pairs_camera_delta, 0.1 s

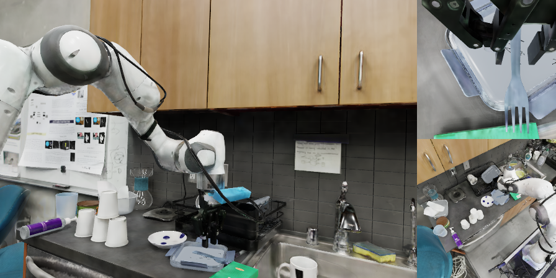R 3 321 816, -2 100 -3, 69 4 73, 35. Camera 381, 3 -100 1

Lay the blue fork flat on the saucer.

position x=+6 y=+3 z=+9 rotation rx=+1.0 ry=-1.6 rz=+1.0 grip=-1
